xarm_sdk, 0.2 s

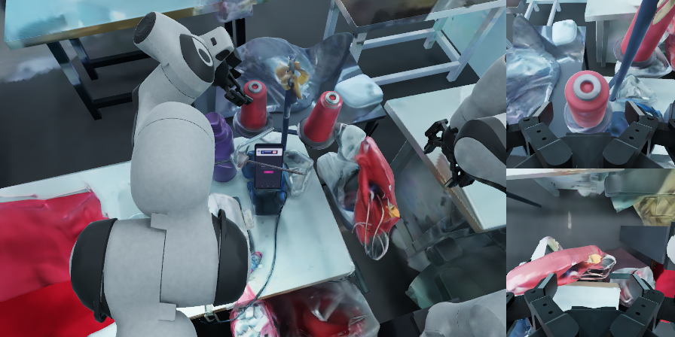R 334 -347 320, 0 -2 -100, -100 -4 0, 85. L 687 28 320, 9 -60 -80, -100 -8 -5, 85. Camera 53 176 1048, 47 -13 -87, -27 -96 0
right.set_servo_cartesian([333.7, -347.2, 320.3, 179.7, -1.4, -87.7])
right.set_gripper_position(850)
left.set_servo_cartesian([687.3, 28.0, 319.6, -176.3, -37.1, -87.4])
left.set_gripper_position(849)

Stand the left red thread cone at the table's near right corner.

left.set_servo_cartesian([692.0, 13.0, 298.8, -175.7, -37.2, -87.6])
left.set_gripper_position(850)
